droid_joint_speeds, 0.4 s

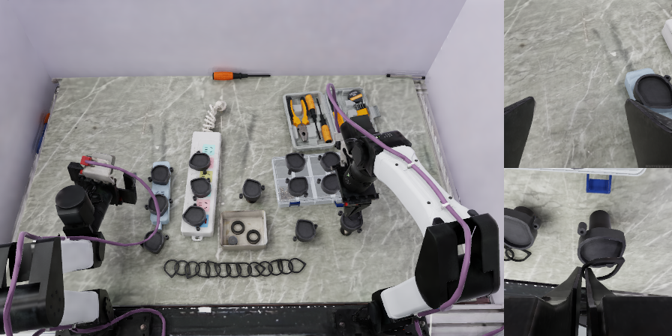R joints 13 86 64 -61 -2 6, 239 -243 114, 12 6 -99, 13 -99 -4, 4. L joints 7 78 10 58 15 9, 345 310 107, 98 -13 -17, -15 -98 -10, 88. Camera -160 -4 976, 51 -2 -86, -1 -100 1

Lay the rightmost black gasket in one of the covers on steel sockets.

[0.00, 0.09, -0.04, 0.04, -0.01, -0.01, 1.00, 0.00, 0.00, 0.00, 0.00, 0.00, 0.00, 0.00]
